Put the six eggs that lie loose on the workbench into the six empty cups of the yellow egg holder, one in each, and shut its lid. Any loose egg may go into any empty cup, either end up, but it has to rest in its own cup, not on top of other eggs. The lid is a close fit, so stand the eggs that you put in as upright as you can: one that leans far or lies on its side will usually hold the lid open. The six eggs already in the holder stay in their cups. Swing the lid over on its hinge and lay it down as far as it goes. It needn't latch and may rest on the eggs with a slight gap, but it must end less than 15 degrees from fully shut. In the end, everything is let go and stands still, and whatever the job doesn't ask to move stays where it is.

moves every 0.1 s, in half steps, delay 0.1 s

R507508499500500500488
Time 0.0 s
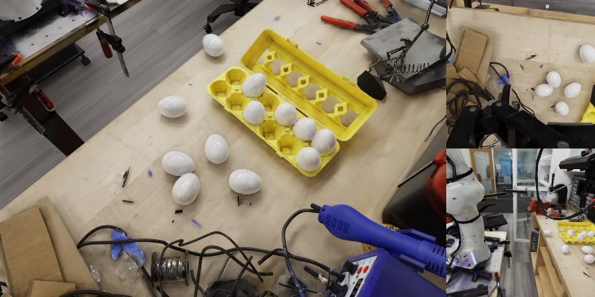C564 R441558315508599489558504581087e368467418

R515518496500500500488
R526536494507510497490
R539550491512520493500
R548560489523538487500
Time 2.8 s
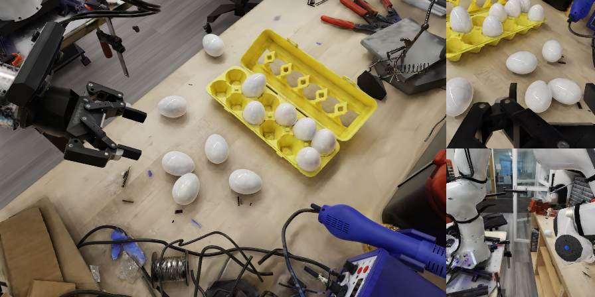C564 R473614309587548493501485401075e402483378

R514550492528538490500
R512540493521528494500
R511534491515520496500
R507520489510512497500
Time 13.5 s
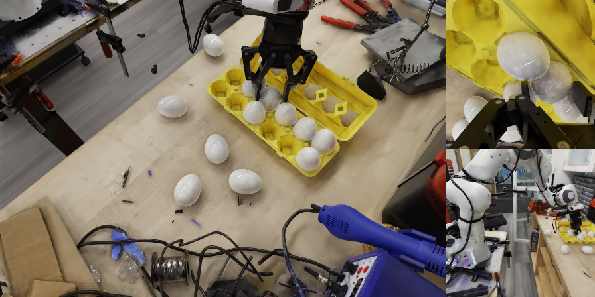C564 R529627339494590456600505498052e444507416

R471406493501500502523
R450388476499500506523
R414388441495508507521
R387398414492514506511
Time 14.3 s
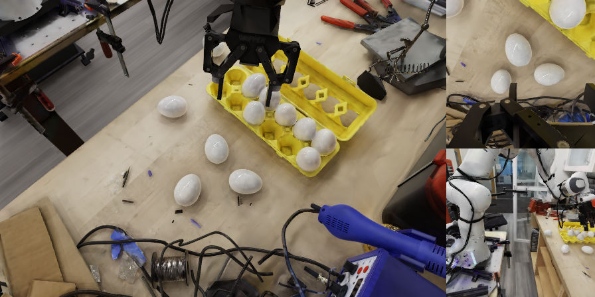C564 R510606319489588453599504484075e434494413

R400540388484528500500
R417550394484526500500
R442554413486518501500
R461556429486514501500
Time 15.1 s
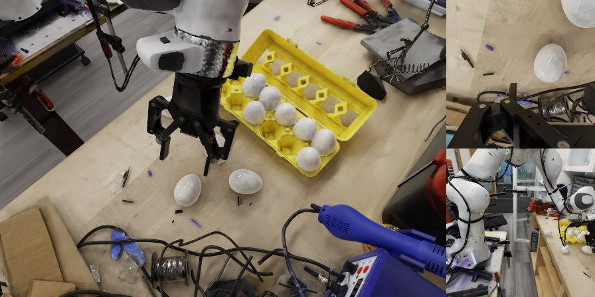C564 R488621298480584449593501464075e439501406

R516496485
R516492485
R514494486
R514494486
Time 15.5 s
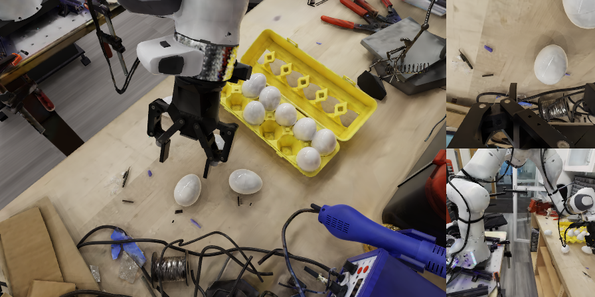C564 R488621297480584449593500464075e439502406

R511496488
R507498489
R501500494
hold
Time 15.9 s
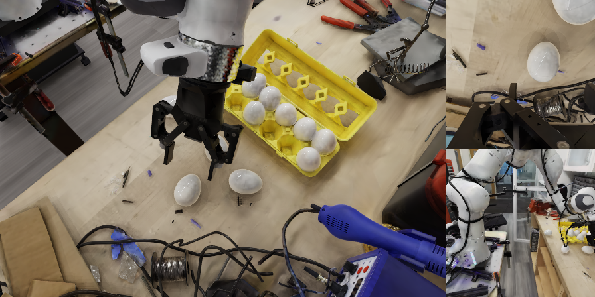C564 R490621296481583448593499464075e440503406

R497498500
R496496501
R496496501
R496496501
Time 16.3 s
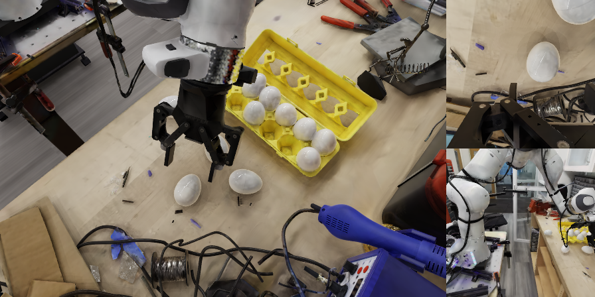C564 R490621296480583448593500464075e440503406

R497496503
R498498501
hold
hold
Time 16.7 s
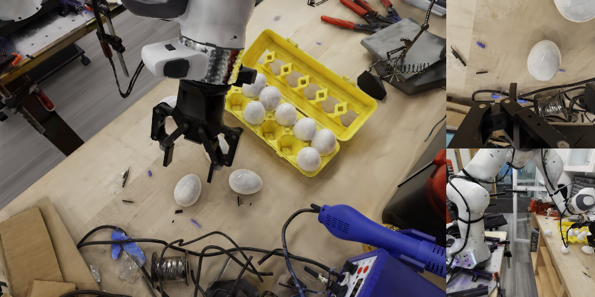C564 R490621295480583448593500464075e440503406

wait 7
R497508500
R496518495
R494536489500502500500
R492554483500504500500
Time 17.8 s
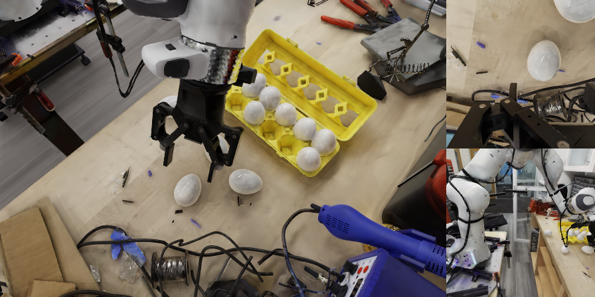C564 R490621296480583448593500464075e441504405

R494562479
R498564476
R506556475
R511550476
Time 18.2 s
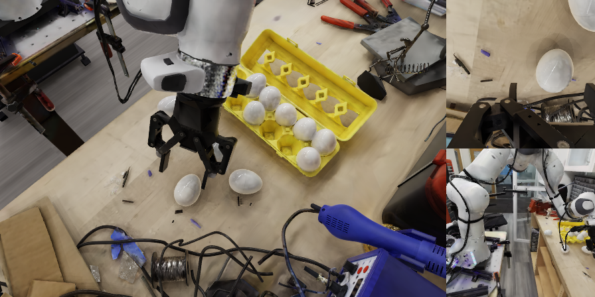C564 R487627294477583449593502462075e443507405

R512544477
R513538482
R512534483
R511532486
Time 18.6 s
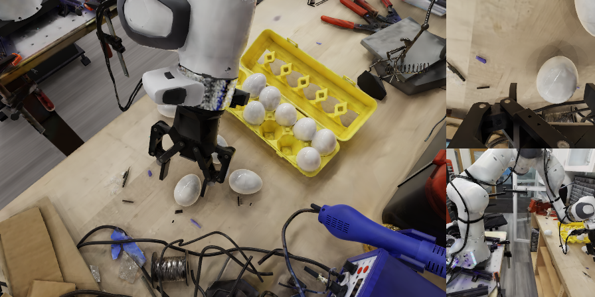C564 R486631293477583449593503462075e444511403

R513528487
R513526487
R514522489
R512520490
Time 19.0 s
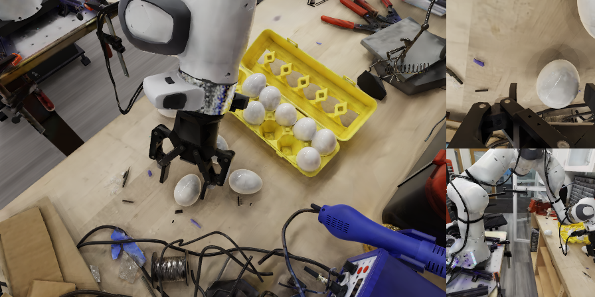C564 R486633292477583449593503462075e445512402

R512520490499500496460
R511520491499500496460
R508518491499500496460
R507512492499500496460
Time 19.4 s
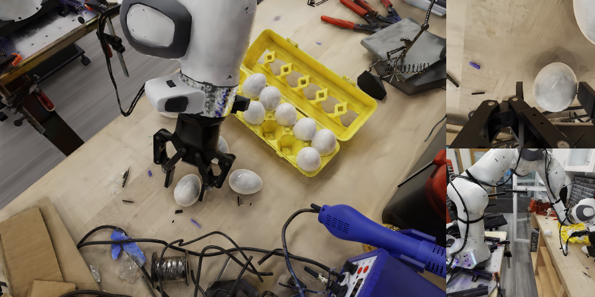C564 R487634291478583449593502463058e445513402

R505506496497502497460
R503502500499502498460
R502488506500502500460
R502476509500500500460
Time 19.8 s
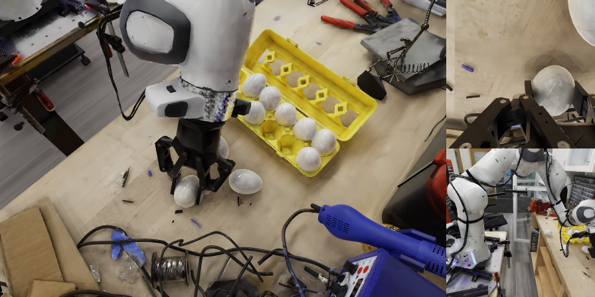C564 R488635290479583448593500463046e445514400

R503458513
R504440520
R507416541508508491490
R508398558515514483490
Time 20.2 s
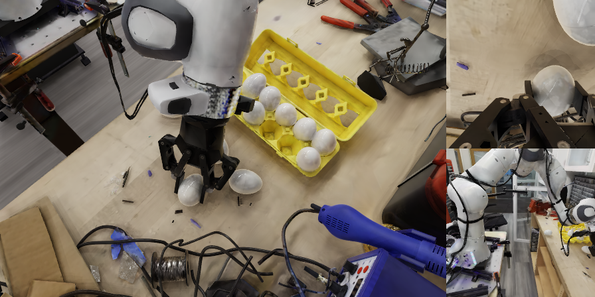C564 R491633290481583448593498463046e444512401

R511396581528524467490
R511402599538532454490
R511420612546536445490
R509434613550536441490
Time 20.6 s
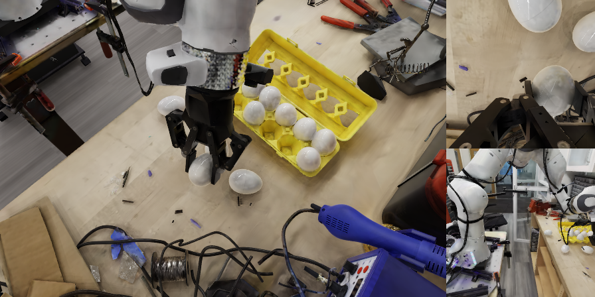C564 R497620297491590457586486451046e438502401

R508446609551536439490
R509454603548532438490
R508462596543530442490
R506470590540528445490
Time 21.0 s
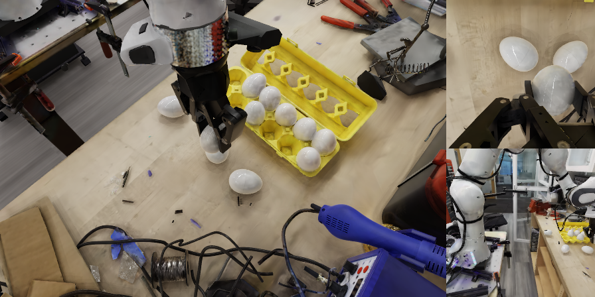C564 R502614309515597480567475430046e426490396

R504476584535526448490
R502480578534526452490
R499482572530524458490
R498484568527522460490
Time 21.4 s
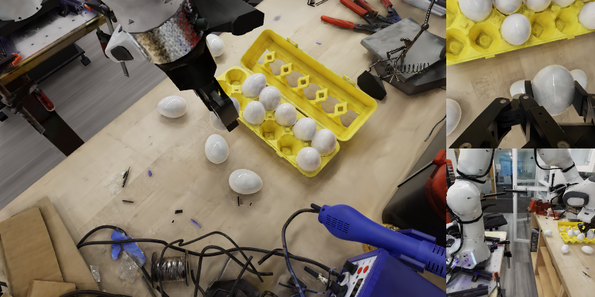C564 R507612319540591493546474415046e418485392

R499488565525520461490
R499490562525520461490
R499492560525520461490
R501494558524520460490
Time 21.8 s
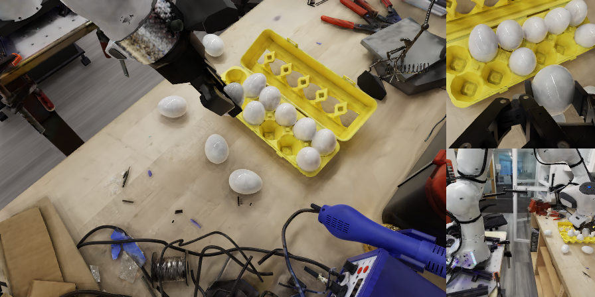C564 R510611326559581499528478406046e414484389

R505496560526520459490
R505498560527520457490
R505504557526520459490
R506508552523518461490
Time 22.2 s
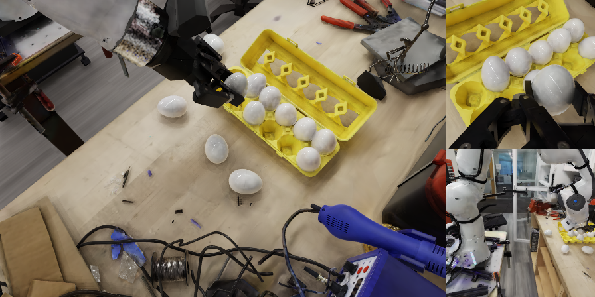C564 R512612333575566500511488401046e413484387

R502518544519516467490
R501526540516514472490
R498530530511508481490
R495530522507504487490
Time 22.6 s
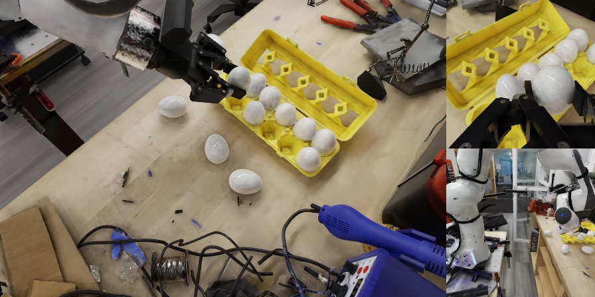C564 R514614339585552499500498400046e413485385

R494520515502502493490
R492510512
R493502511
R493498511
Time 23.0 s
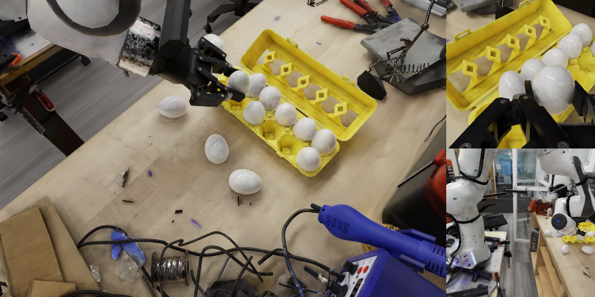C564 R515618340587550498498500400046e414487383

R493498511
R493498511
R492498512
R492498509
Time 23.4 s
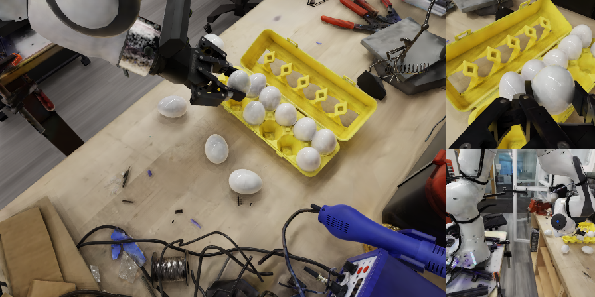C564 R515618340587549498498500400046e414487383

R493496508
R495494504
R496494501
R497492500
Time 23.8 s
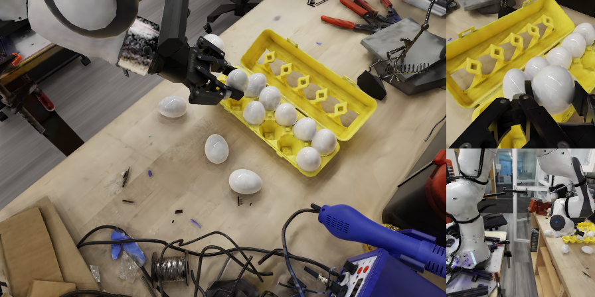C564 R514618341587549498498500400046e414487383

R499494498
R499496498
hold
hold
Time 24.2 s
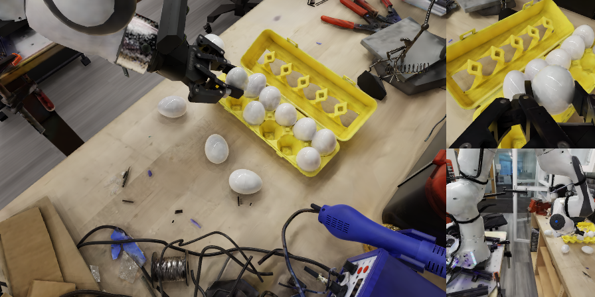C564 R514617341587549498498499400046e414487383

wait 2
R502512499
R502520499
R504534499
R506546501
R507552499
R509552498
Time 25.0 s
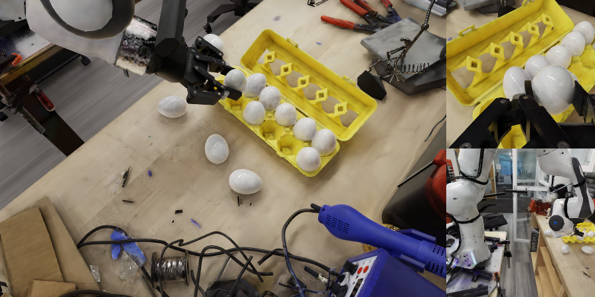C564 R513619341587549498498500400046e414487382

R511548494
R514542492
R517536492
R517532492
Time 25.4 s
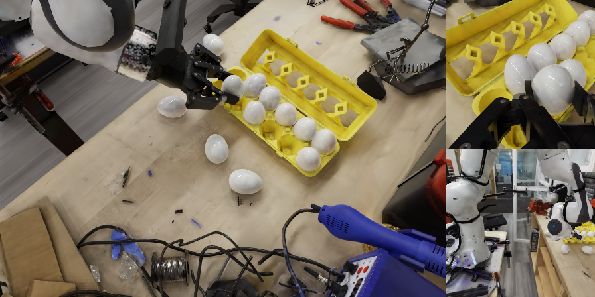C564 R512624342587549498498500400046e416490381

R515528493
R515522493
R515520493
R515518493
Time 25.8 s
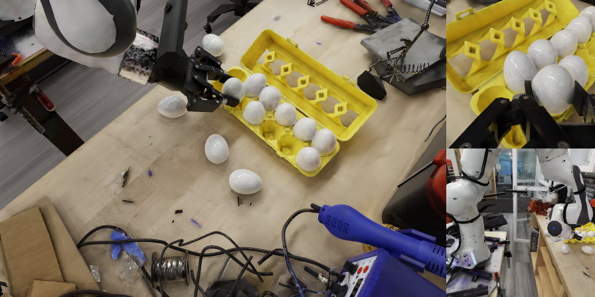C564 R512625342587549498498500400046e417491380

R515518493500498500514
R512516496500498500507
R507514497500498500507
R504508499
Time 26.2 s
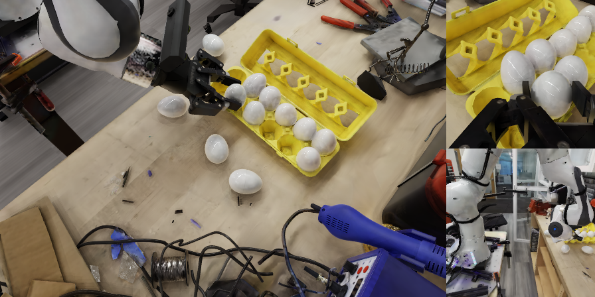C564 R514627341587548498498500400051e418492379

R497492500
R491478502
R474460503
R460444504
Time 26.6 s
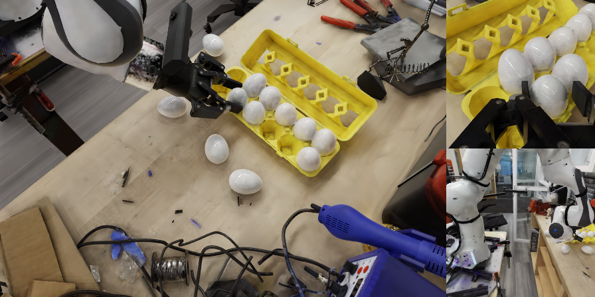C564 R514627340588548498498500400052e418492379

R424428505501498502523
R391416505503496500523
R350420508505494496521
R321428508505490493512
